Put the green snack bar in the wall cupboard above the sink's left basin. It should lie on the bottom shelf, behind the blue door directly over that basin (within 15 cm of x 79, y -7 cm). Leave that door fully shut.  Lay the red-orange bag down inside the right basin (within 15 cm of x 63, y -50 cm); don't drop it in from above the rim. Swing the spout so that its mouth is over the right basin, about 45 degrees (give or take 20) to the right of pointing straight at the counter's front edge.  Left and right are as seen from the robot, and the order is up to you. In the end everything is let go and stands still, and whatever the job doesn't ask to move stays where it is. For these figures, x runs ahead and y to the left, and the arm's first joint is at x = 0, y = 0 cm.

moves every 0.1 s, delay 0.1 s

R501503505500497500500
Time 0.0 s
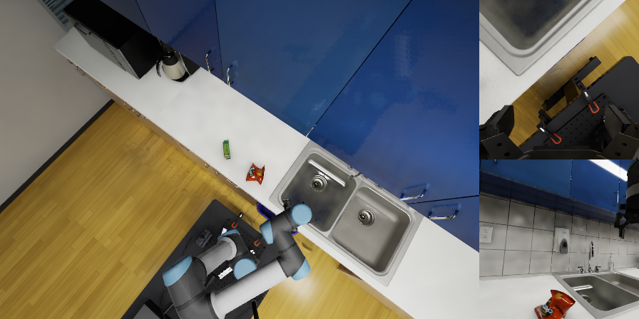C574 R562782259503600501517500402085

R503512518500488500500
R504525537499476501500
R501540555499464501500
R493553569498455501500
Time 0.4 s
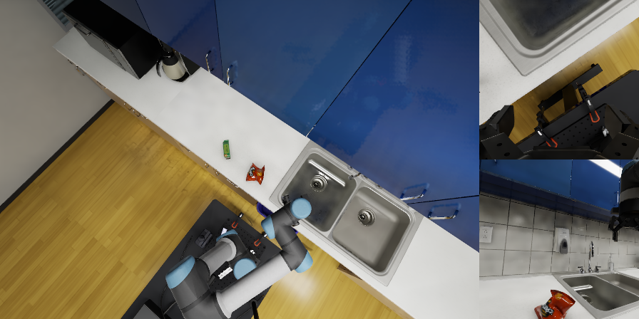C574 R564787267503600501536500407085

R481564577498449501500
R467572579498447502500
R455576574498448502500
R447574564498451502500
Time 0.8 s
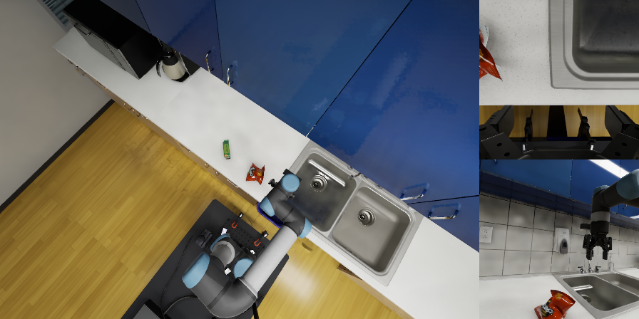C574 R557809295501600501584499446085

R446567551498457501500
R453554535498466501500
R468537519499478501500
R484518506499490501500
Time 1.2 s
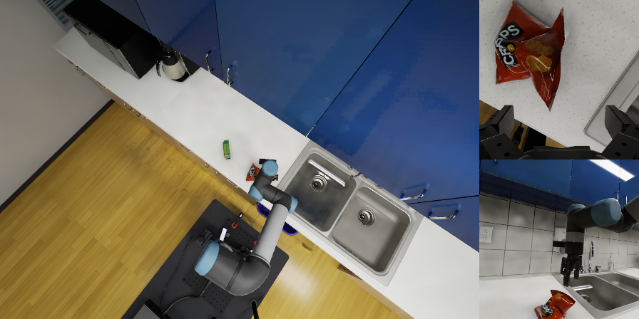C574 R540830313500600500600500494085

R494507499
R497503498
R498503498
R498503498
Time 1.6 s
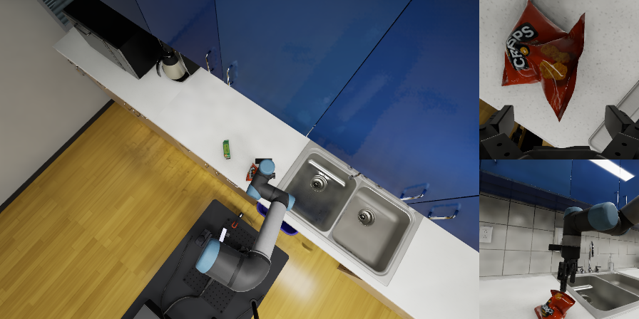C574 R538833314500600500600500499085

R499502498
hold
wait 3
R500517501
R499548500500499500500
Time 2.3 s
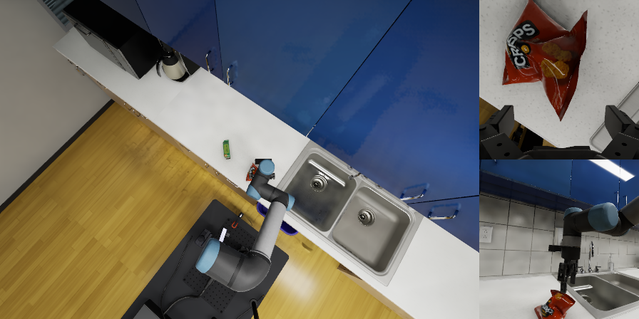C574 R537834314500600500600500499085

R498559499
R498539498
R500511500
hold
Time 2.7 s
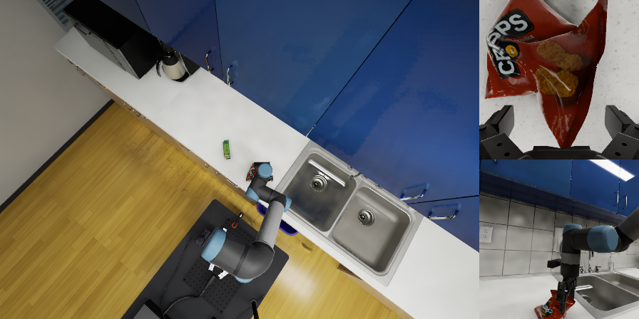C574 R537849314499600500600501500085

hold
hold
R500500501500500499460
R500501501500500499460
R500500500500500499460
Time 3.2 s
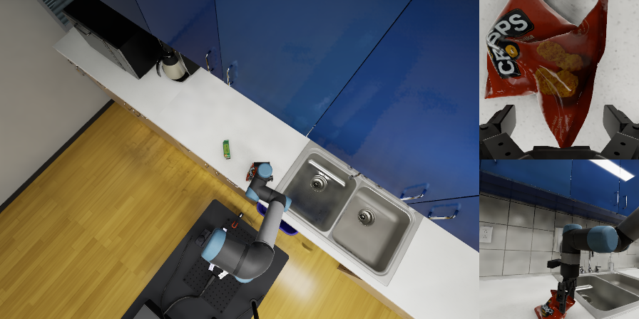C574 R537850314500600499600500500074

R500500500500500500460
R500500500500500500460
R500500500500500500460
R501499500500500500473
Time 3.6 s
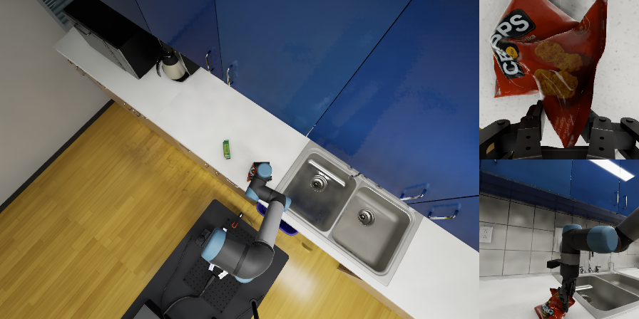C574 R537850314500600499600500500026

R501499500500500500475
R501494500500500500476
R501489500500500500476
R505478497501501500476
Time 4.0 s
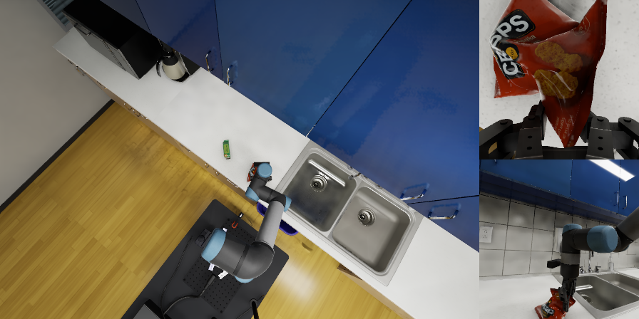C574 R537849314500600499600500500024

R510470494
R519462487502504499490
R525460482502506499490
R528465480503507500490
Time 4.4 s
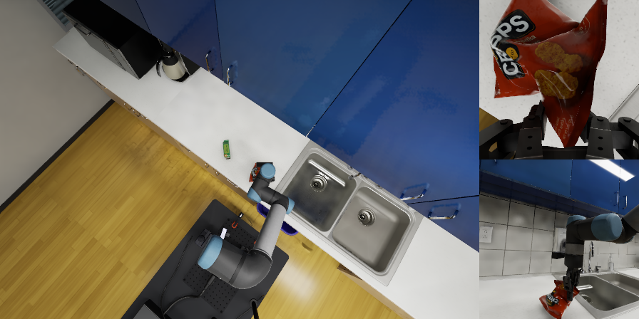C574 R541839310500600500600500497024

R526472481502506500490
R516485489501503500490
R506493495
hold
